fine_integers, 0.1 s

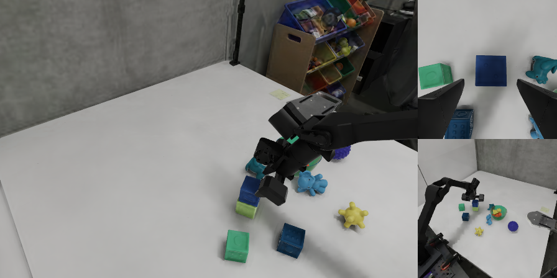R 555 70 131, 41 21 -89, 45 -89 0, 78. Camera 299 490 675, 57 -51 -65, -65 -76 2
55500,7018,13052,-28651,-6810,-7022,7815

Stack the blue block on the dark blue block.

55790,7138,12318,-28681,-6792,-7010,7830
